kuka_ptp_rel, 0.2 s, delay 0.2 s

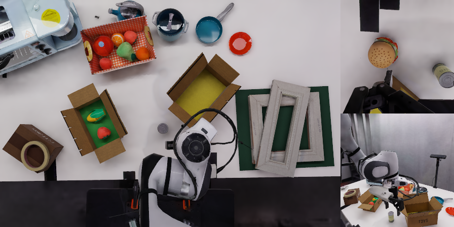R joints 0 -5 -14 -155 -4 149 -13, 388 -96 165, -2 -1 -100, -5 100 -1, 88. Camera 441 -23 1165, 6 -2 -100, 0 -100 2

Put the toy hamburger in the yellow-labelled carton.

PTP_REL {A1 -0.58, A2 1.68, A3 -1.22, A4 0.72, A5 1.51, A6 0.81, A7 -6.19}
GRIP(87.5)
